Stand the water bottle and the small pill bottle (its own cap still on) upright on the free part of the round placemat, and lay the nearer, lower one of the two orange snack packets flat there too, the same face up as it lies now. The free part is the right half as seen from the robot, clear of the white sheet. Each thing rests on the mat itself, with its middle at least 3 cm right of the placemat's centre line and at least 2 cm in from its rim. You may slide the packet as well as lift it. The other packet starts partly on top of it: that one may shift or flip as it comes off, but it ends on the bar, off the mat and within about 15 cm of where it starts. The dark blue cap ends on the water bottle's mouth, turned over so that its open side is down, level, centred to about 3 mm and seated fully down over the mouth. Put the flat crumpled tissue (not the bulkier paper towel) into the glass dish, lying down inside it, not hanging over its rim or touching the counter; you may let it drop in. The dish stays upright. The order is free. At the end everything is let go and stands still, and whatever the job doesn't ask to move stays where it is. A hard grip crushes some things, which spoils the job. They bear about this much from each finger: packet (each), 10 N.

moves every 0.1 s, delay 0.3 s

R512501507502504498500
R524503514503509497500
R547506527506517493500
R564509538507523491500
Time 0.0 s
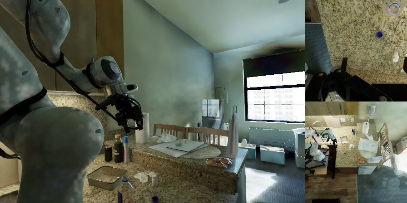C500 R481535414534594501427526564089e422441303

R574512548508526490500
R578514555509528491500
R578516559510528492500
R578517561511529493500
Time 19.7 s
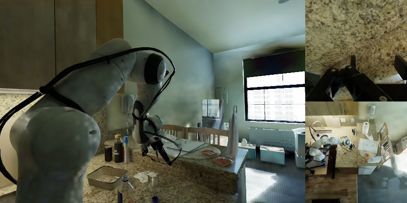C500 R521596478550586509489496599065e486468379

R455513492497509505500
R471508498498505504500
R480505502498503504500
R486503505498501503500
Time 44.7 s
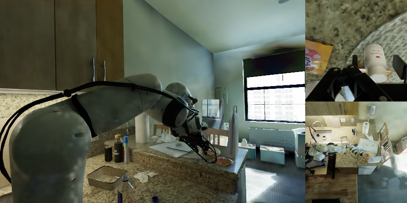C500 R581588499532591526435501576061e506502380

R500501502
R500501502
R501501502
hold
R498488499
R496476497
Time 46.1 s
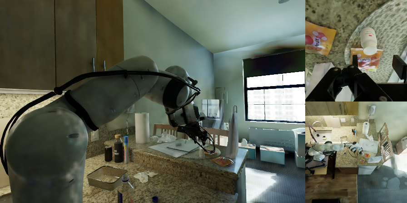C500 R577569496533590529436498577061e504483373

R406490422494508503500
R408488423495508502500
R411486424496508501500
R414485425496509501500
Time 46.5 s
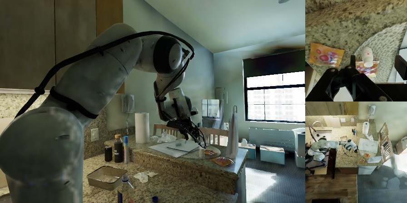C500 R557562479531591526441497581066e495460361

R416484426496509500500
R418484427496508499500
R419484428496508499500
R421484429497508498500
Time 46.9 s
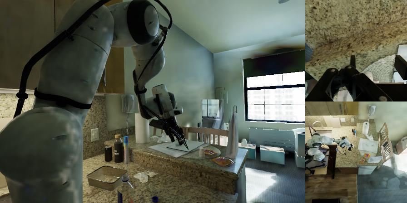C500 R532560462528594521449496586066e477445351

R422484430497507497500
R422484431497506497500
R423487431496505497500
R424490430495505497500
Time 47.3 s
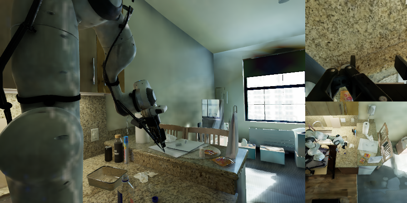C500 R507558444526595516459496591066e454436340

R429502433495506498500
R432513436496507498500
R450530449496506498500
R465543462496504498500
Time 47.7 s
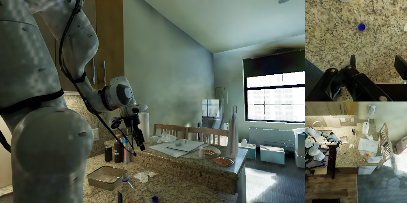C500 R483556427525596513466496594066e431436324

R481542475496503499500
R487537487497502500500
R491525495
R493516500
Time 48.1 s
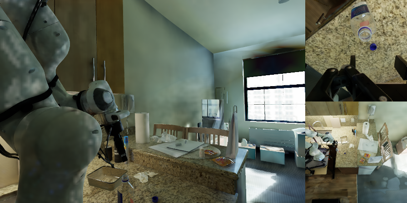C500 R468564413527596509473498596066e421440311

R495509502498498501500
R495506502498498500500
R496504502498498500500
R497502503
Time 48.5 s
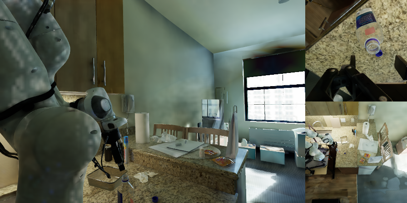C500 R467570410527596508476499597066e422439314

R498500503
hold
hold
hold
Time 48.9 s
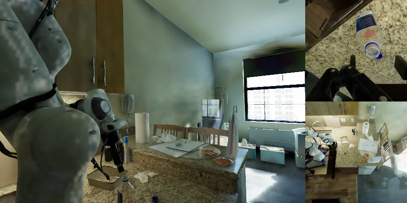C500 R465572410527596507475500597066e422439316

R501500498
R501500498
hold
hold
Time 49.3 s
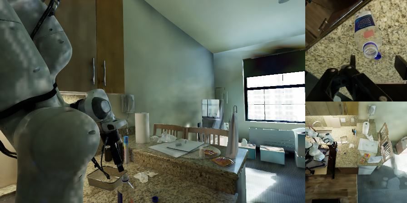C500 R465572411527596507474500597066e422439316

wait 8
R503506500
R505513501
R505514501
R503516504
R501516505
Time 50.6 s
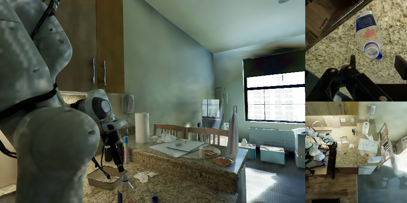C500 R466572410527596506474501597066e423439317

R500516506
R500515506502499501500
R499514506502499501500
R499513506503499502500
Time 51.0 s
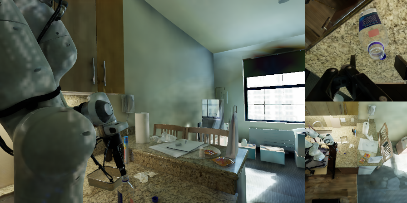C500 R468576410528596505475503597066e424438322

R498512507503499502500
R498510506503499502500
R497508505502499501500
R496505505
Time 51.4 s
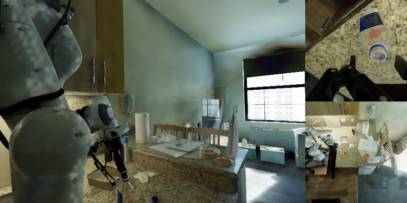C500 R469579410528596505475503597066e425437326

R496503506503499501500
R496501507503499501500
R496501506503499501500
R497502504
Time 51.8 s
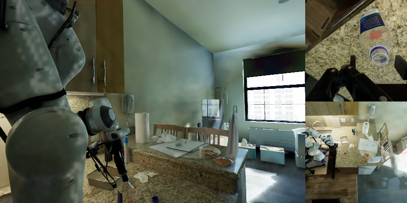C500 R469581410528596504475503597066e427437329

R498502502
hold
hold
hold
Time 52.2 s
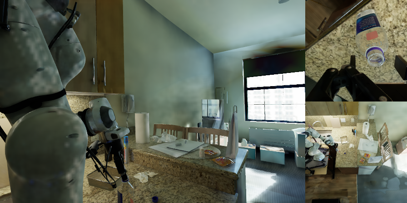C500 R469581411527596507474501597066e427437329

hold
hold
hold
R501500500500500500484
